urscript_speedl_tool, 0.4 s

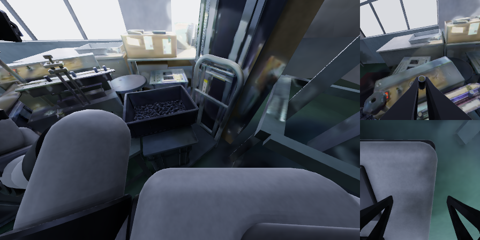R 259 765 91, -1 100 0, 100 1 0, 89. L -530 26 430, -36 13 92, 92 19 33, 11. Base. Camera 505, 0 72 70, 100 -1 0

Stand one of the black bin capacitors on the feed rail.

speedl(in_tool([0.000, 0.000, 0.000, 0.00, 0.00, 0.00]), a=5) # right
rq_move(3) # right
speedl(in_tool([-0.077, -0.066, -0.055, 0.08, 0.01, -0.24]), a=5) # left
rq_move(255) # left
set_base([0.000, 0.000, 0.000])
